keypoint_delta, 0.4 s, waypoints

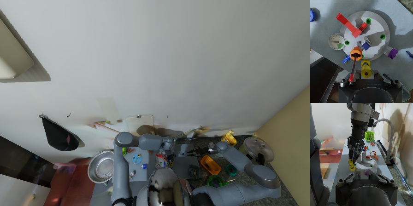R 293 1091 417, -87 50 1, 1 0 100, 20. L 142 1169 367, 16 97 -19, 78 -1 62, 30. Camera 1313, 0 72 70, 100 1 0

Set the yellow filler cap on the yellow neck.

R500500500499501494499501503 L499504500489500492510500509
